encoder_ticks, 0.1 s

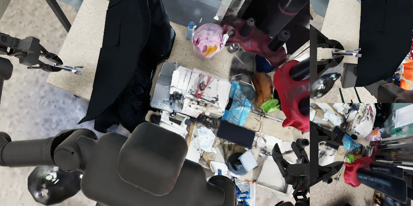R joints 36 -26 -78 -151 -31 69 68, 269 -432 203, 75 34 -57, 41 -91 -1, 57. L joints 55 64 68 -102 25 3 -98, 269 485 159, 11 -61 -78, -98 -19 1, 19. Camera 57 -9 1228, 19 7 -98, 35 -94 0
2461,1747,1165,332,1694,2833,2824,57,2671,2772,2819,892,2338,2084,936,19

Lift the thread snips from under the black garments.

2462,1747,1165,333,1696,2833,2825,56,2723,2697,2968,737,2368,2209,901,7
